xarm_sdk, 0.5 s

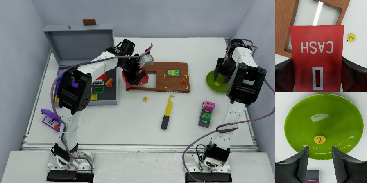R 437 -441 48, 16 -6 -98, -34 -94 0, 44. L 415 21 98, 16 -56 -81, -95 -31 2, 72. Camera -166 6 976, 49 0 -87, 1 -100 0
right.set_servo_cartesian([437.0, -441.4, 48.2, 179.8, -10.0, -20.0])
right.set_gripper_position(424)
left.set_servo_cartesian([415.4, 20.6, 97.6, 178.8, -35.4, -71.4])
left.set_gripper_position(696)

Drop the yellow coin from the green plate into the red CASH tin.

right.set_servo_cartesian([436.8, -441.3, 48.3, 179.8, -9.9, -20.0])
right.set_gripper_position(422)
left.set_servo_cartesian([462.9, -1.0, 85.3, 179.7, -37.3, -71.2])
left.set_gripper_position(569)
